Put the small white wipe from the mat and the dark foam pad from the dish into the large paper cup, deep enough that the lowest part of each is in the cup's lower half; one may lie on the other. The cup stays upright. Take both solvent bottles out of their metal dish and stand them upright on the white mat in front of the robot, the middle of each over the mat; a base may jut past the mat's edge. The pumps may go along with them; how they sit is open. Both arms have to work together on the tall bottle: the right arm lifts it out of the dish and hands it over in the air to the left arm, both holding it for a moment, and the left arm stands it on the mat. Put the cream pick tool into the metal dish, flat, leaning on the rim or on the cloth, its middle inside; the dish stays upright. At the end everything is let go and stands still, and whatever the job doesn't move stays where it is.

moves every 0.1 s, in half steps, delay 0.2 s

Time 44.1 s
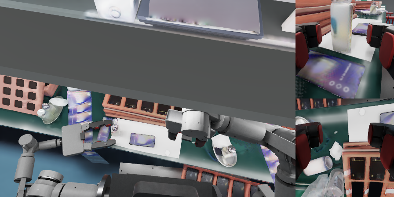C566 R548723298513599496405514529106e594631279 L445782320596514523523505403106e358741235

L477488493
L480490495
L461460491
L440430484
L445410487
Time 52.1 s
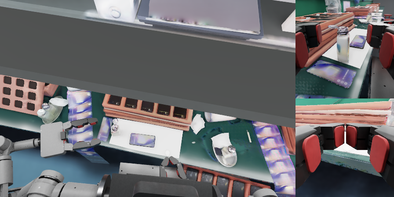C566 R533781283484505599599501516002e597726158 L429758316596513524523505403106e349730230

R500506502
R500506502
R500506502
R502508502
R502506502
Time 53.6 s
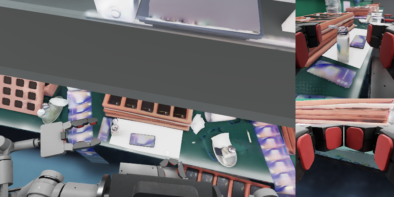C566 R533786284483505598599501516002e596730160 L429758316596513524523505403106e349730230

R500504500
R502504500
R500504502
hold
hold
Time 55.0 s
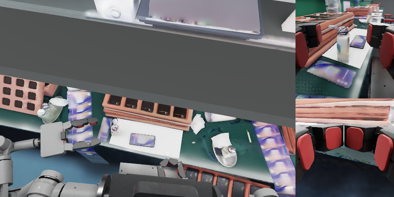C566 R533788284484505598599501516002e595731162 L429758316596513524523505403106e349730230

R500506500
R500504500
R502504500
R500504500
R500506500
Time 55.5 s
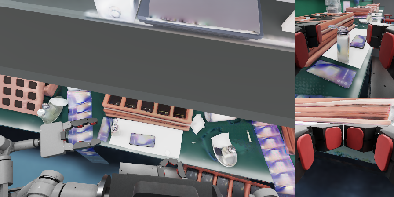C566 R533789284484505599599501516002e595732162 L429758316596513524523505403106e349730230

R500504500
R500504500
R500504500
R500506500
R502504500
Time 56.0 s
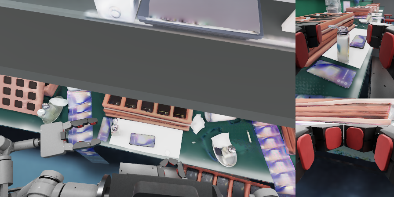C566 R533790284484505599599501516002e595732163 L429758316596513524523505403106e349730230

R500504500
R500500500
R500500500
hold
hold
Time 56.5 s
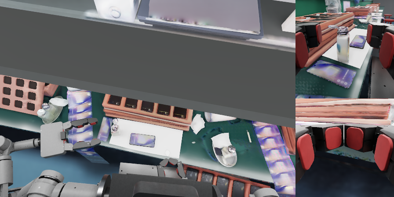C566 R533790285484504599599501516002e595733163 L429758316596513524523505403106e349730230

hold
R500498500
hold
R500496500
R500496500
R500498502
R499498504
R501498504
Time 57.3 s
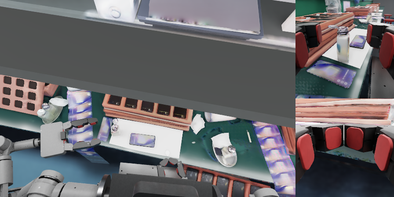C566 R533790285484505599599502516002e595732163 L429758316596513524523505403106e349730230

R501498504
R499498506
R499498506
R499498504
hold
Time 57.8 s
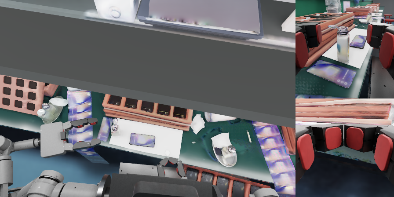C566 R533790286484505599599502516002e595732163 L429758316596513524523505403106e349730230

R501498504
R501498506
R499498504
R499500504
R501498506
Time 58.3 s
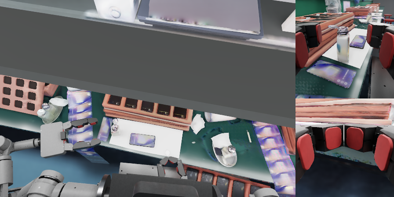C566 R533790287484505599599502516002e595733163 L429758316596513524523505403106e349730230

R501498506
R499498504
R499498504
R499498504
R501498504
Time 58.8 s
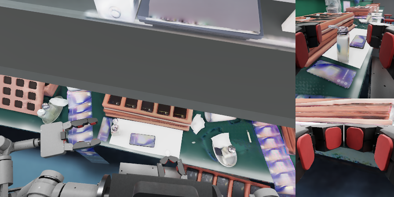C566 R533790288484505599599502516002e595733163 L429758316596513524523505403106e349730230

R499498506
R499498506
R501500504
R500500500
R500500500
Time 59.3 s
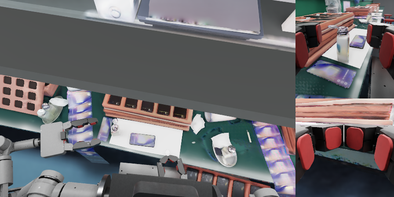C566 R533790289484505599599501516002e595733163 L429758316596513524523505403106e349730230

hold
hold
R500496498
R500494498
R500496498
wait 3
R500498502
R499498504
R501498506
R501500506
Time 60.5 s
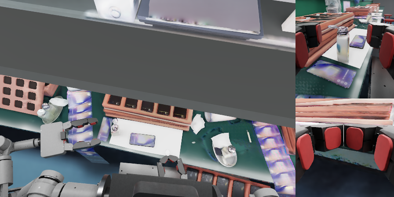C566 R533790289484505598599502516002e595733163 L429758316596513524523505403106e349730230

R500500500
R500500500
hold
hold
R500496500
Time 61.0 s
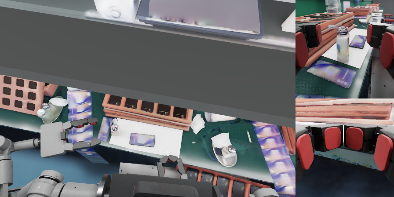C566 R533790289483505598599502516002e595733163 L429758316596513524523505403106e349730230

R500492498
R500496498
hold
hold
hold
hold
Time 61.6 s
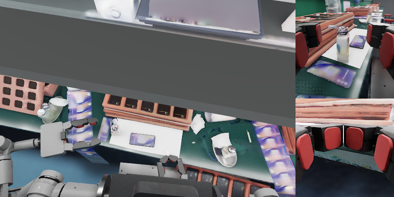C566 R533789289484505599599502516002e595732163 L429758316596513524523505403106e349730230

R501498504
R501500504
R499500504
R499500504
R499500506
R499500504
R499500504
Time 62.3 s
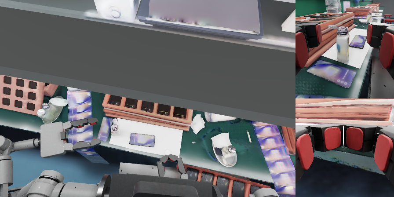C566 R534789290484505599599502516002e595733163 L429758316596513524523505403106e349730230

R501500504
R501500504
R499500504
R499502506
R501500504
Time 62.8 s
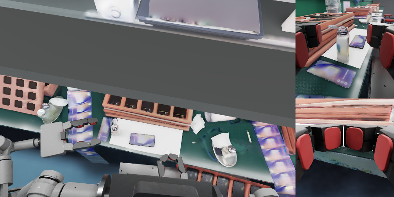C566 R533789291484505599599502516002e595733163 L429758316596513524523505403106e349730230

R501500504500502500500
R501500504
R501500504500504500500
R499500506
R499500506
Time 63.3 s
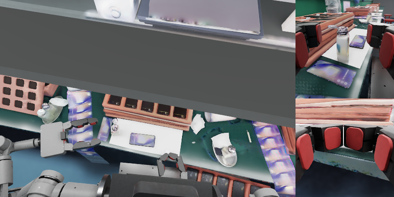C566 R534789292485505599599502515002e594733164 L429758316596513524523505403106e349730230

R501500504
R501500504500502500500
hold
R501500504
R501500504500502500500
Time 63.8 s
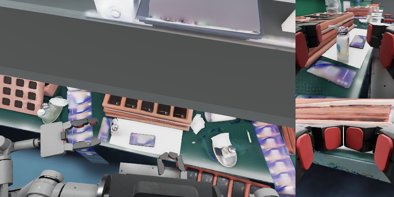C566 R534788294487505599599502513002e593733164 L429758316596513524523505403106e349730230

R501502504
R501500506500504500500
R501500506
R499500504
R499500504
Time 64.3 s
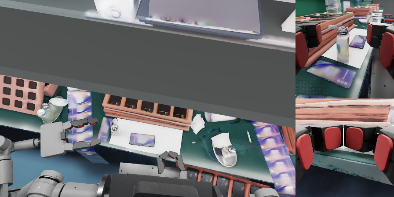C566 R534788295489505599599502511002e591734165 L429758316596513524523505403106e349730230

R501500504500502500500
R501500504
R501500504
R501500504500502500500
R501500504
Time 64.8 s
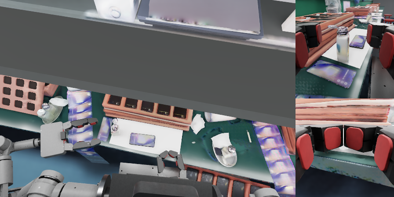C566 R534788296490505599599502510002e589734166 L429758316596513524523505403106e349730230

R499500504500504500500
R499500504
R501500506
R501502504
R501500504
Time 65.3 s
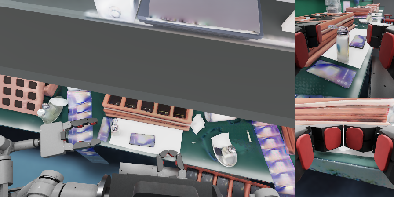C566 R534788297492505600600502508002e587734167 L429758316596513524523505403106e349730230

R501500504500502500500
R499500504
R499500504500504500500
R501500504
R501500506e503508506
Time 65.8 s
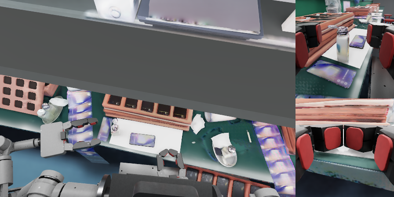C566 R534788298494505600600502506002e587734168 L429758316596513524523505403106e349730230

R501500506e505510507
R501502504500502500500
R500502502
R501500504500502500500
R501500504
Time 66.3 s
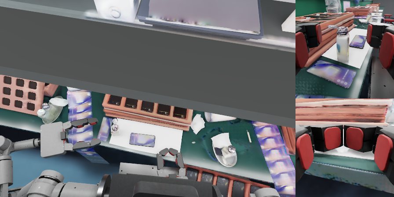C566 R535788299495504600600502505002e586735169 L429758316596513524523505403106e349730230

R501500504500502500500
R501500504
R499500506500504500500
R501500504
R501498504e505508505
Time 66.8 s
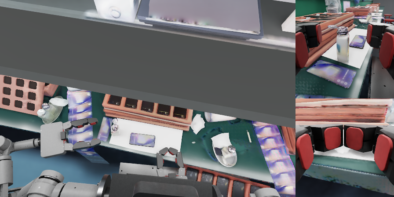C566 R535788301497504600600502503002e585736170 L429758316596513524523505403106e349730230

R499500504e507510505
R501502504500502500500
R501500504
R501500504500502500500
R501500504
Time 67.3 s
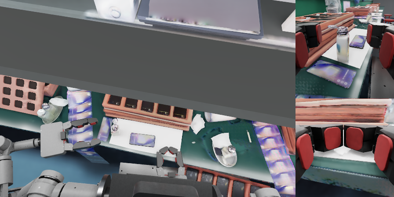C566 R535788302499504600600502501002e584737171 L429758316596513524523505403106e349730230

R501500504500502500500
R501500506
R499500504500502500500
R502500502
R501500504500502500500
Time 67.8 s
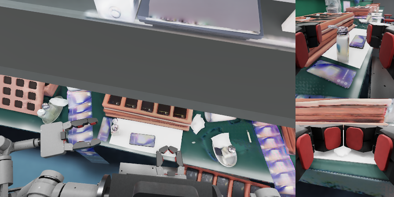C566 R535789303500505600600502500002e582737172 L429758316596513524523505403106e349730230

R501500506
R499500506500502500500e503510508
R499500504e501510510
R501500504500504500500
R501500504
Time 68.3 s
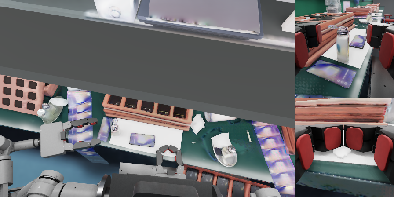C566 R535789304502505600600502498002e581738174 L429758316596513524523505403106e349730230

R499500504
R501500504
R501500504
R501500504
R501500504e509510505
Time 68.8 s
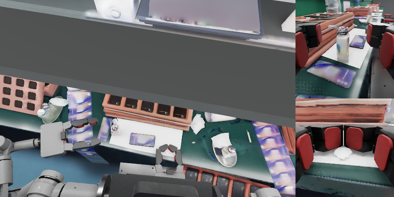C566 R535788305503505600600502496002e580738175 L429758316596513524523505403106e349730230

R501500506e511510506
R501502506
R501502504
hold
R500500502
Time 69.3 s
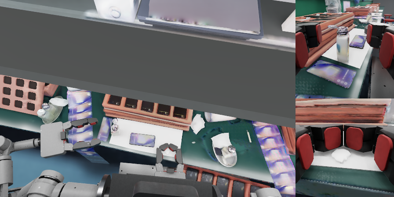C566 R536789306504505600600502496002e582740176 L429758316596513524523505403106e349730230

R501500504
R501500506
R499500506
R501500504
R501500504
R499500504
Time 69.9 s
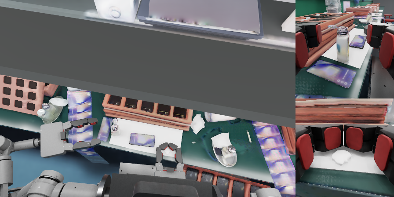C566 R536788308503505600600502496002e582740176 L429758316596513524523505403106e349730230

R499500504e509510505
Re509510505
hold
hold
hold
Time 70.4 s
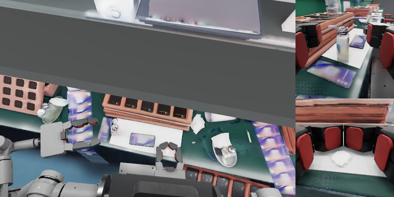C566 R536789308504505600600502496002e583741176 L429758316596513524523505403106e349730230

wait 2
R501494496500498502500
R501488492
R498492482500496500500
R495498473500494500500
R496500471500494500500
R495500473
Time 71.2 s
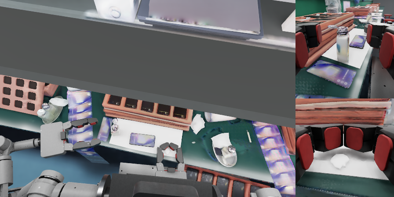C566 R536787305501505600600502499002e586740174 L429758316596513524523505403106e349730230

R497500477500496500500
R498498484e519498490
R498500484500496500500
R500500484
R498502484
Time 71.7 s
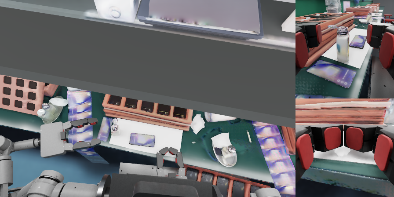C566 R534787300497505600600503503002e590739171 L429758316596513524523505403106e349730230

R498500486500498500500
R498500486
R498500488
R499500490500498500500
R499500490
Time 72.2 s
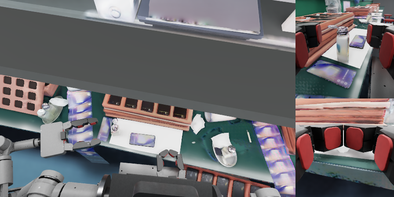C566 R535787296496505600600502504002e591739170 L429758316596513524523505403106e349730230

R499500490
R497500492
R499500494500498500500
R499500494
R499500496
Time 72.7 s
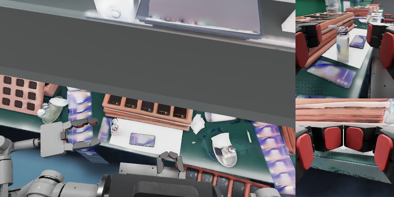C566 R534787294494505600600502506002e592738169 L429758316596513524523505403106e349730230

R501500496
R499500494
R499500494
R499500496
R499498496
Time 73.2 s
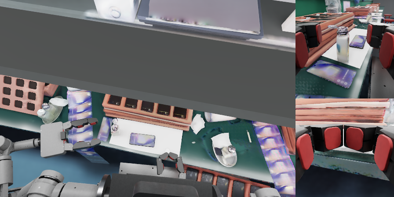C566 R534787292494505600600502506002e593738168 L429758316596513524523505403106e349730230

R501500496
R501500496
R499500494
R499498494
R499498496
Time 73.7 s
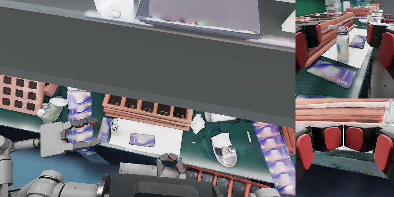C566 R534787291494505600600502506002e593738168 L429758316596513524523505403106e349730230

R499500496
hold
hold
hold
hold
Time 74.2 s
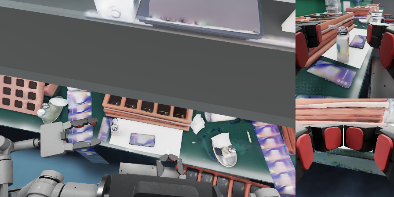C566 R534787290494505600600502506002e593738168 L429758316596513524523505403106e349730230

hold
R500502500500498500500
R500504500
R500506500
R500504500
R500504500
R502504500
R500504502
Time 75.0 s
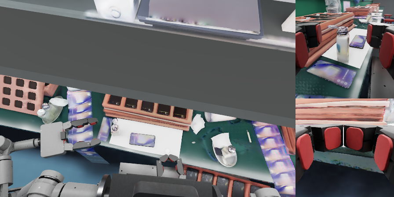C566 R534788290493505600600502507002e593738168 L429758316596513524523505403106e349730230

R500504502
R500504500
R500504500
R500504500
R502504500
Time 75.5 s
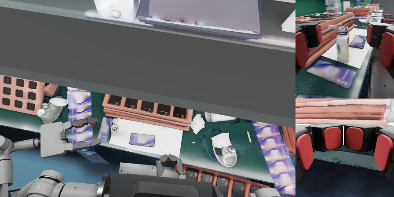C566 R534789290493505600600502507002e593738169 L429758316596513524523505403106e349730230

R500504500
R500504500
R500506500
R500506500
R500504500
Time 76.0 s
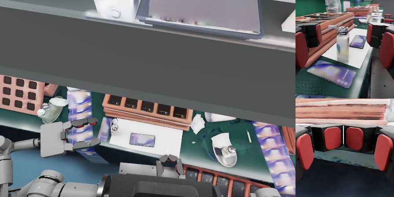C566 R534789290493504600600502507002e592739169 L429758316596513524523505403106e349730230

R500500500
hold
hold
hold
hold
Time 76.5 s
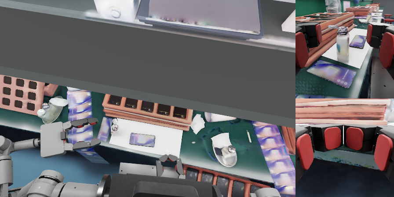C566 R533789290493504600600502507002e592739170 L429758316596513524523505403106e349730230

R500500502
R501500504
R501500504
R501500504
R501500504
R501500504
R501500506
R501500506
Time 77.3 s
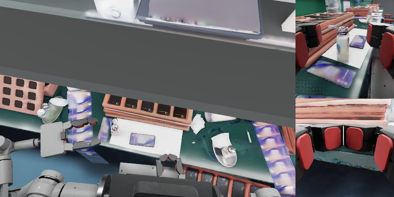C566 R533789291493504600600502507002e592739170 L429758316596513524523505403106e349730230

R501500504
R501500504
R501500504
R501500504
R501500506
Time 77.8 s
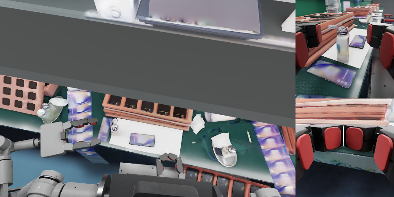C566 R534789292493504600600502507002e593739170 L429758316596513524523505403106e349730230

R501502506
R501500504
R501500504
R501500504
R501500504
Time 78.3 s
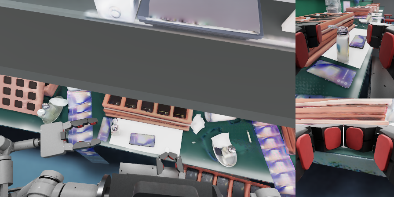C566 R534789294493504600600502507002e593740170 L429758316596513524523505403106e349730230

R501500506
R501500506
R501500504
R499500504
R501500504
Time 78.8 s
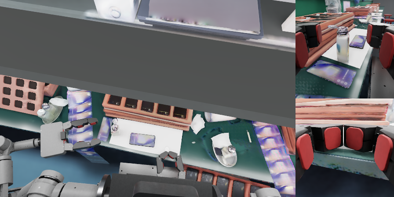C566 R534789295493504600600502507002e593740170 L429758316596513524523505403106e349730230

R501500504
R501502504
R501500506
R501500506
R501500504
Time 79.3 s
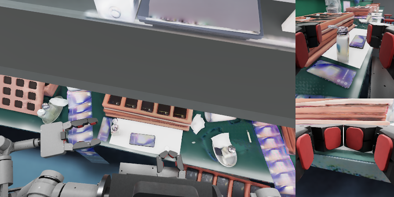C566 R534789296493504600600502507002e593740171 L429758316596513524523505403106e349730230

R501500504
R501500504
R501500504
R501500506
R501500506
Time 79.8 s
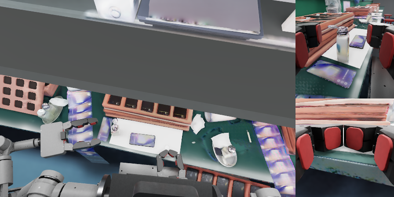C566 R534789297493504600600502507002e593741171 L429758316596513524523505403106e349730230

R501500504
R501500504
R501500504
R501500504
R501500504
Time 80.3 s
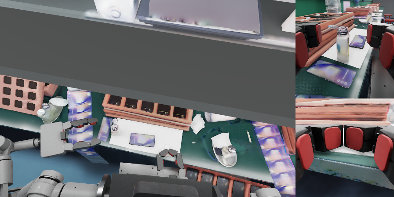C566 R534789298493504600600502507002e593741171 L429758316596513524523505403106e349730230

R501500506
R501500506
R501500504
R501500504
R501500504
